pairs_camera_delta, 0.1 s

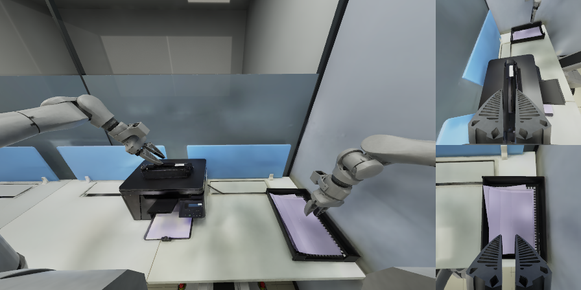R 451 329 589, 0 81 58, 100 0 -1, 35. L -298 76 635, 52 63 58, 5 66 -75, 33. Base. Camera 714, 0 -89 -46

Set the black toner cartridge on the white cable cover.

R: position x=+0 y=+0 z=+0 grip=+1 | L: position x=+4 y=-7 z=+0 rotation rx=+0.6 ry=+0.1 rz=+0.0 grip=+2 | base forward=+0 left=+0 turn_left=+0.0
